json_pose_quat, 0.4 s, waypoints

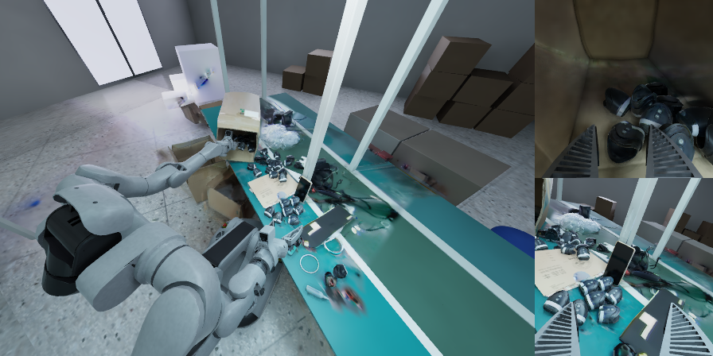R 356 -255 186, 92 1 -40, 14 -94 31, 119. L 832 420 85, 76 43 -49, 41 -90 -15, 67. Camera -2 -358 871, 59 33 -73, 50 -87 1
{"right": {"position": [0.356, -0.255, 0.186], "rotation": [0.091, 0.823, 0.144, 0.542], "gripper": 0.119}, "left": {"position": [0.832, 0.420, 0.085], "rotation": [0.169, -0.851, -0.147, -0.475], "gripper": 0.067}}

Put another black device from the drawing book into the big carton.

{"left": {"position": [0.709, 0.319, 0.110], "rotation": [0.133, -0.862, -0.082, -0.482], "gripper": 0.069}}
